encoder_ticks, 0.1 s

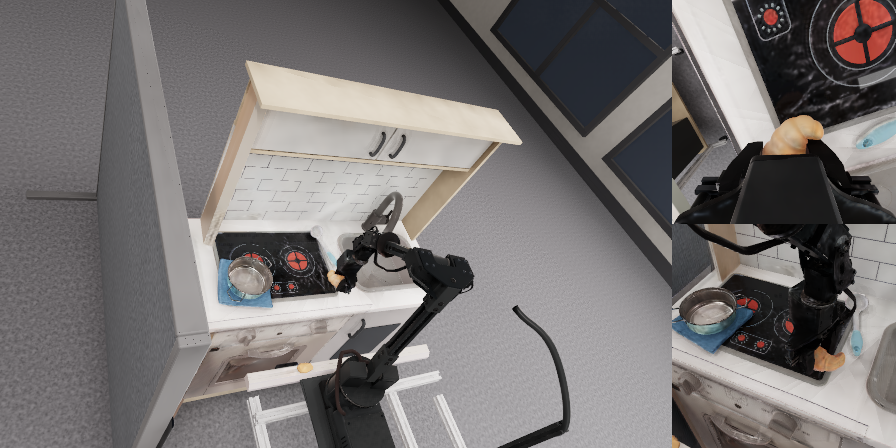R joints -13 7 37 3 49 -87, 245 -61 58, 0 1 -100, 95 -30 -1, 32. Camera -220 491 847, 54 -50 -67, -29 -86 42
1902,2123,2468,2079,2606,1054,32

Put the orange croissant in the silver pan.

1904,2113,2460,2072,2614,1059,0
